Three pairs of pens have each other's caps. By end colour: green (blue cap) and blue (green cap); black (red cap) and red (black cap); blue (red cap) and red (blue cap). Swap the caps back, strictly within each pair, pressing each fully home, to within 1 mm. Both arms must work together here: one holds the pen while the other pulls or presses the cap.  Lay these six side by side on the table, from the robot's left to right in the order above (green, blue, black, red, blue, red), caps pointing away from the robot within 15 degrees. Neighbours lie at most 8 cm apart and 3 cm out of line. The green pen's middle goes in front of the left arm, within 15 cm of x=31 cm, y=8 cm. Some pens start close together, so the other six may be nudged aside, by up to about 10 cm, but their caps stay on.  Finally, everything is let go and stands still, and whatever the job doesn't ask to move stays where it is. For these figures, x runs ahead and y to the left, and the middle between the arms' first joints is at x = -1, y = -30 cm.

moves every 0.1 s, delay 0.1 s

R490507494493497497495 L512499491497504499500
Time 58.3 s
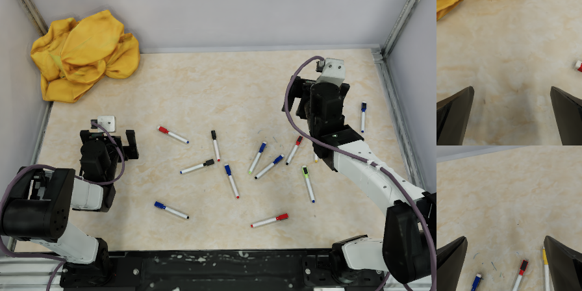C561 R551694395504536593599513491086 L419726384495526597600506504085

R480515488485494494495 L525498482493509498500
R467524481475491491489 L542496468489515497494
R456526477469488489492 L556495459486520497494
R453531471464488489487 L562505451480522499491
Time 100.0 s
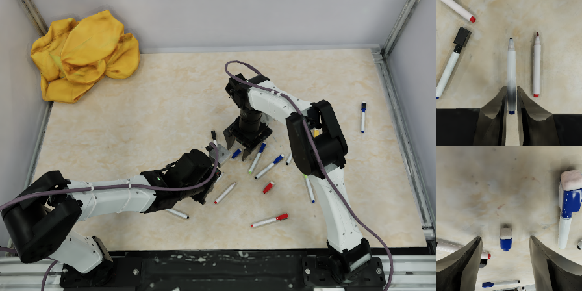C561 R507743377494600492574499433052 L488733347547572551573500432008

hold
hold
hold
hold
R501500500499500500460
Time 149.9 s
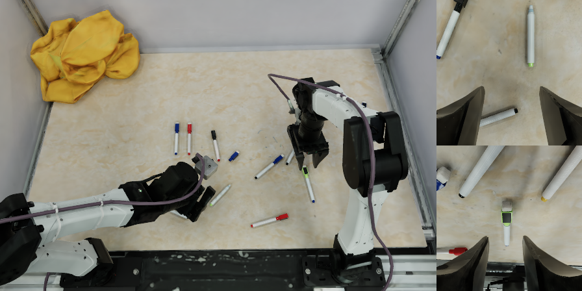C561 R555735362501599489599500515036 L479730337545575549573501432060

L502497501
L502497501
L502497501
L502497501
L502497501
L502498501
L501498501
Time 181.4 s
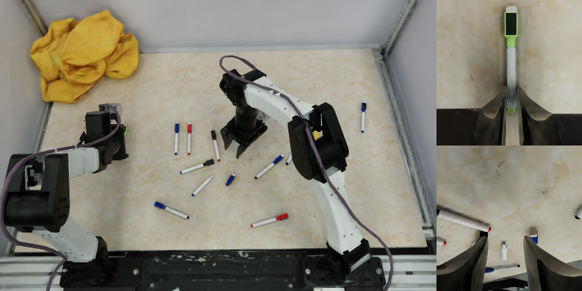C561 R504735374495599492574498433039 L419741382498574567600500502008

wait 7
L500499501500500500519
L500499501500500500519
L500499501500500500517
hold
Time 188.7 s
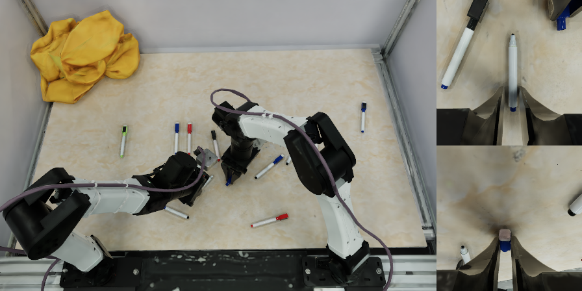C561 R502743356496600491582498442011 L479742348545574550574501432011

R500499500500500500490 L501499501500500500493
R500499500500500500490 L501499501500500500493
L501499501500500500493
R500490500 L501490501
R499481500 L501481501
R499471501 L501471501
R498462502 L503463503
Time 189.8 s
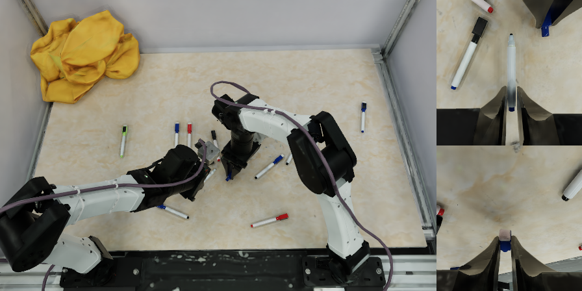C561 R502739357497599490581497441011 L481732348547572551573500432008

R514487531502512502490 L524499505
R512490528502511501490 L516494508503497499493
R505495514500507500490 L509490510503496498493
R498497502499503500490 L508490510503497498493
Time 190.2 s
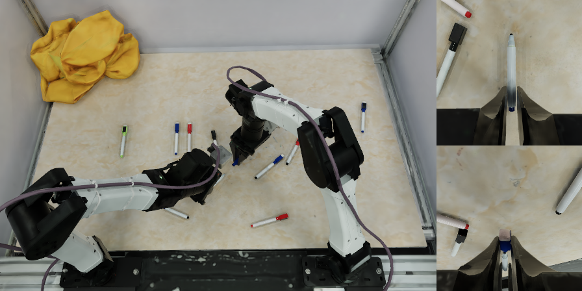C561 R508735367494600493571500430011 L488735346546575548572500430008

R493498494 L508490509503498498493
R492498492 L508490509503498498493
R492498493 L507492507503498498493
R493498493 L504496504
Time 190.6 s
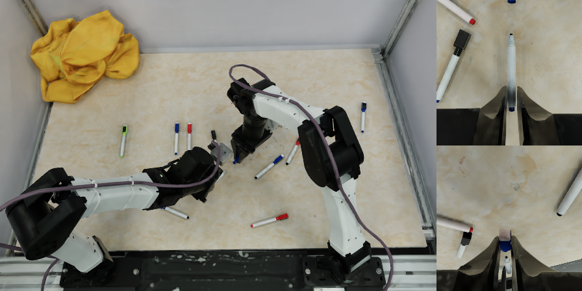C561 R508735368494600493569499428011 L489733348546573550573501432008

R495498494 L502500501
R496498494
R496498495
R496498495
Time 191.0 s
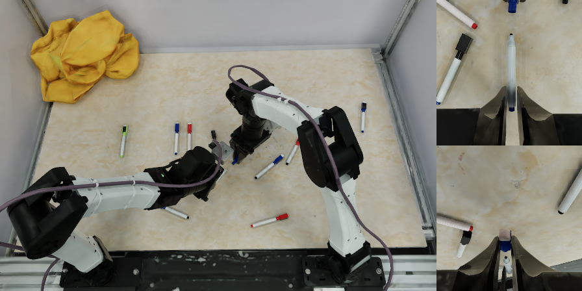C561 R508735368494600493569499428011 L489733349546572551574501433008

R496498495
R497498496
R499498497
R500498499
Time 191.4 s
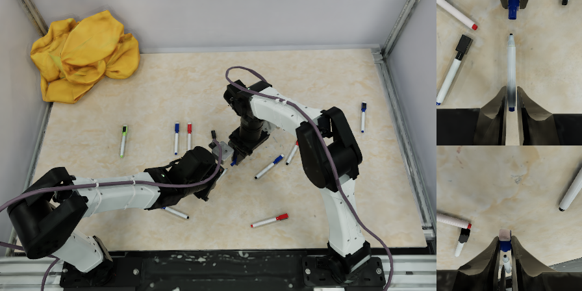C561 R507735367494600493570499429011 L490733349546572552574501433008

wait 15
R498498500
R497498499
R496497499501499500490
R495497498
R495497498
R495497498
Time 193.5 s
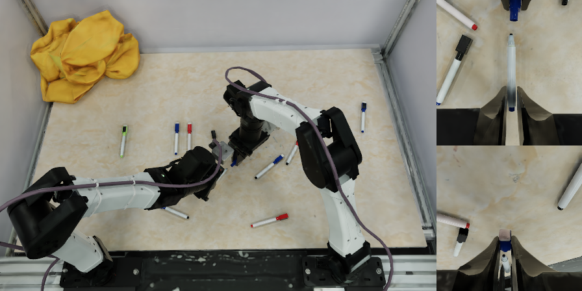C561 R507735366495600492570498429011 L490733349546572552574501433008

R496497499
R496497500
R497497500
R498498500
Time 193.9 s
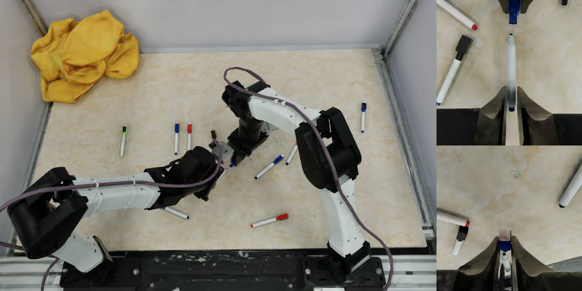C561 R506735366494600492570499429011 L490733349546572552574501433008

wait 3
R498499498500499500490
R497499497
R494499495500497500490
R493499494500497500490
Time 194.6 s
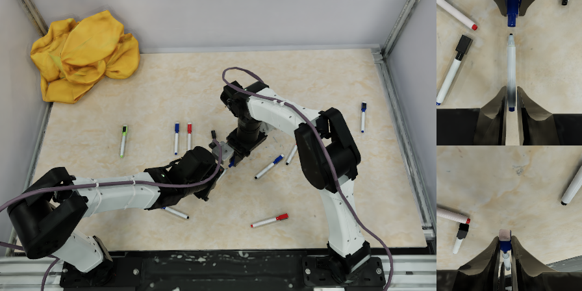C561 R505735365494600492571499430011 L490733349546572552574501433008

R493499494500497500490
R494499495
R496500498
R498500499
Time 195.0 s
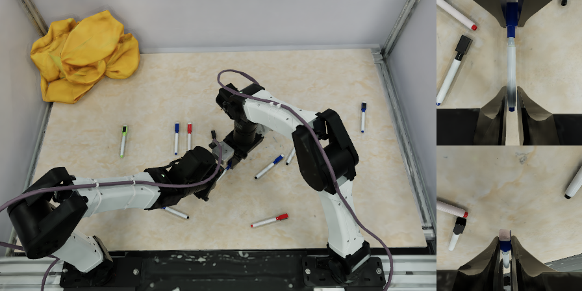C561 R503734363495600492573498432011 L490733349546572552574501432008

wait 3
R497500498
R495500496
R492499492499498501490 L503496504501500498493
R489499488497498503490 L507490507503500496493
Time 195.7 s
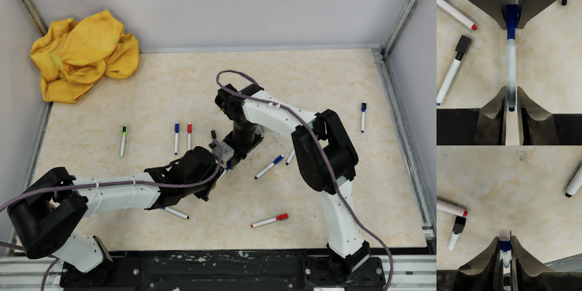C561 R502734363495600492573498432011 L490733349546572551574501432008

R487498485495497504490 L512485511505500493493
R485497481493497506490 L516480515507499491493
R482497477491496508490 L519475519510499488493
R479496473489496509490 L523470522512499485493
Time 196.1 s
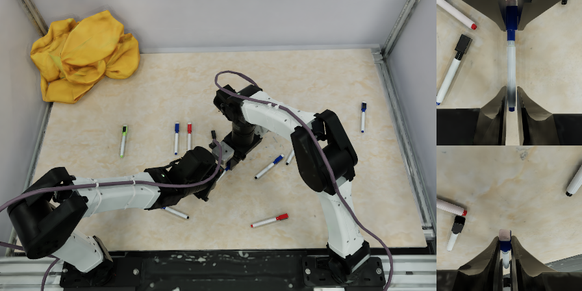C561 R502735363496600493573498432011 L490733349546572551574501432008

R480497474489496509490 L523471522512499486493
R482497476490496508490 L522471521511499486493
R483497478492496506490 L521473520509499488493
R484497479494497504490 L520474519507499491493
R484497479494497504490 L520474519507499491493
R484497479494497505490 L520474519507499490493
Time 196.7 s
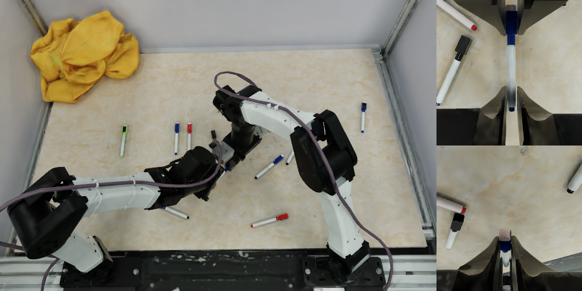C561 R502734362495600492574498432011 L490733349546572551574501432008

R484497480494497505490 L521474520508499489493
R485497480494497505490 L522475520508499489493
R485497480494497505490 L522475519508499489493
R485497480494497505490 L522474519508499489493
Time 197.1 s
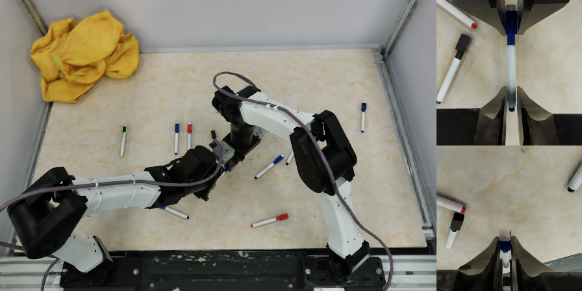C561 R501734362496600492574498432011 L490732349545573551574501432008

R485497480494497505490 L522475520508499489493
R485497480494497505490 L522475520509499489493
R485497480494497505490 L522474520509499489493
R485497480494497505490 L522475520509499489493
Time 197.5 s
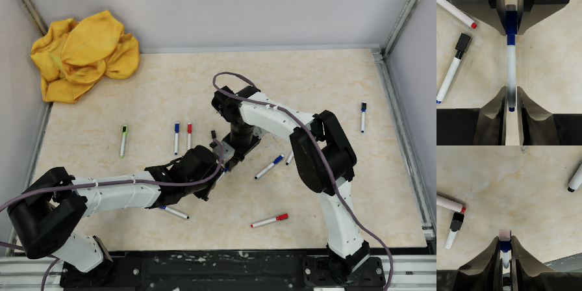C561 R501734362496600492574498432011 L489732348545574550574501432008

R491498488496498504490 L515483514506499491493
R496499495497499503490 L508492508504500494493
R500499500499500502490 L503497504502500497493
R504499506501501501490 L499502500500500500493
R504500505 L499502500
R503499505 L499502500
R502499504501500501524
R502500504501500501524
R502499504501500501522 L499502500
R502499504 L499502500
R502499503 L499503500
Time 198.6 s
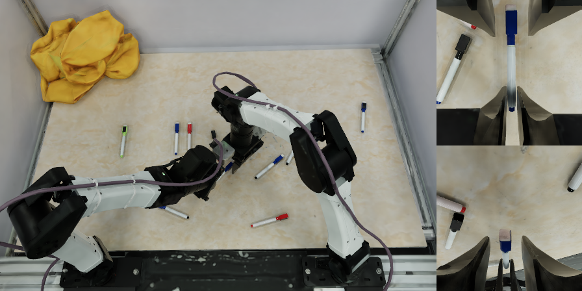C561 R501734362496600492574498432034 L490732349546573551574501432008

R502500503 L498503499
R502500503 L498503499
R506495506500499500510 L493504494
R510491510500499500510 L489504490
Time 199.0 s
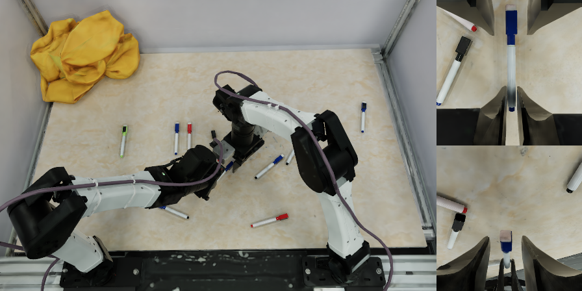C561 R502734362496600493573498432035 L490732349546573551574501432008

R515484516500499500507 L483504483
R518478519 L480502479
R529484517499496499500 L471494493500495500493
R539494513497493498500 L463490509499489501493
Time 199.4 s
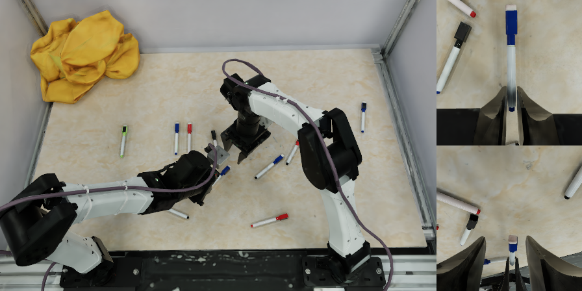C561 R505729369493600496572502431044 L486732345547572551573501432008

R555503513496490497500 L446487529498481502493
R566505517496488497500 L432489539497475503493
R573505520497486498500 L425495542496473504493
R575505521497484498500 L426499541496473503493
